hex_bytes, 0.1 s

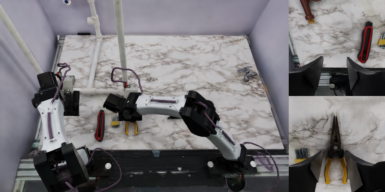R -51 920 426, -1 86 52, 100 0 3, 52. L -300 817 391, -1 91 42, 100 0 3, 53. Camera 942, 1 86 50, 100 -1 0

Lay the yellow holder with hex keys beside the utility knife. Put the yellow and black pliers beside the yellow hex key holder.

84080779180080080068080080080080080080062C
